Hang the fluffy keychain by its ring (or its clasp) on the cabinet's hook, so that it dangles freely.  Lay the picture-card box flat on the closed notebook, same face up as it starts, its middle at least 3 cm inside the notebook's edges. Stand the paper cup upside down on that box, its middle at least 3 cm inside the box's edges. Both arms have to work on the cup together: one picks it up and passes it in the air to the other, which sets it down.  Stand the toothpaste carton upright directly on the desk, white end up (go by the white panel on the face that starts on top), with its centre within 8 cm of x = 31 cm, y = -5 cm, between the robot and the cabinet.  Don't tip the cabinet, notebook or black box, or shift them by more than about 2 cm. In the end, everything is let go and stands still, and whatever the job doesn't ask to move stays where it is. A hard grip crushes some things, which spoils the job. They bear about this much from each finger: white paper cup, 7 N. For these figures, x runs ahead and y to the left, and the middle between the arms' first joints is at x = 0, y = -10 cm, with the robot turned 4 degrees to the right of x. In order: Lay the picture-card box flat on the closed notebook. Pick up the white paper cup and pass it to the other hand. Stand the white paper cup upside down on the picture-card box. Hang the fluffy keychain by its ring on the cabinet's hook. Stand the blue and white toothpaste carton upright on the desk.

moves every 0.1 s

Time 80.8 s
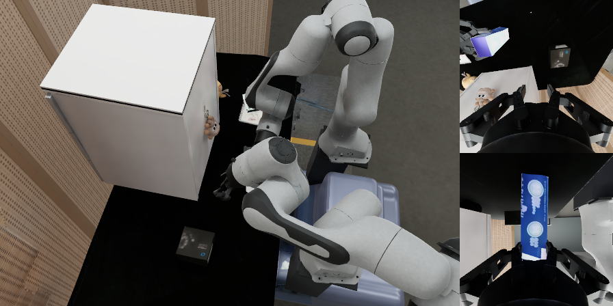C559 R519790404469520407595497468046e582666461 L489745372456588517464500407050e609690286

R491502495497502504490
R490501496497503504490
R491501497498503504490
R492501497498503504490
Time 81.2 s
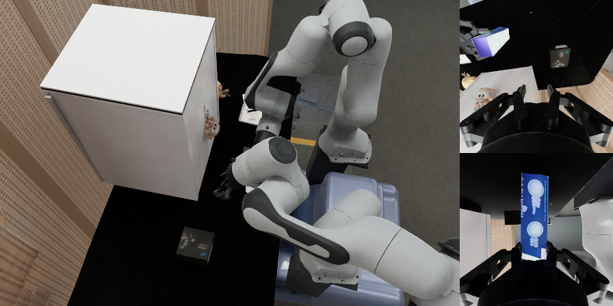C559 R519791404469519407595497468046e580666461 L489745372456588517464500407050e609690286

R492501497498502504490
R492501497498502504490
R493501497499502504490
R494500497499502503490
